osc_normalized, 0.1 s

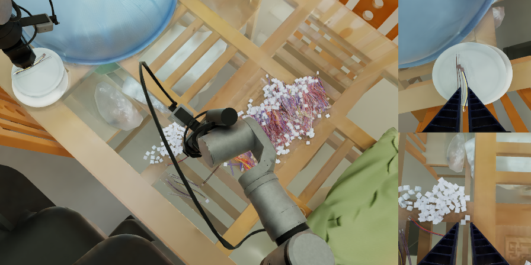R 352 153 37, -2 45 -89, 100 4 0, 21. L 196 618 87, 0 0 -100, -25 -97 0, 12. Camera 200 -2 996, 17 15 -97, 67 -74 0

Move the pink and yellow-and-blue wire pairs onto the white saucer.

[-0.002, -0.003, -0.008, 0.000, 0.000, 0.000, 0.58, 0.000, 0.000, 0.000, 0.000, 0.000, 0.000, 1.00]
